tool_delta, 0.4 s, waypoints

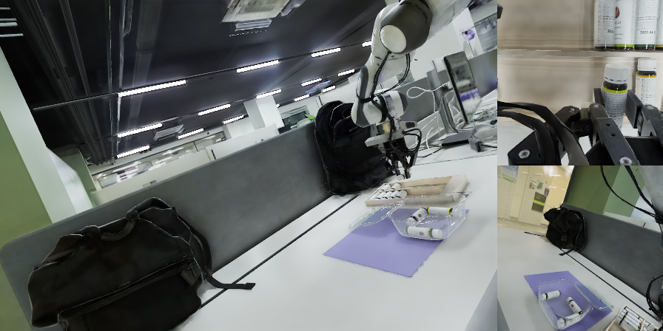R 527 313 957, -14 98 -12, -58 1 81, 23. Camera 377, -2 5 100, 93 38 0

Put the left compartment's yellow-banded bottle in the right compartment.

R506507506499503498477
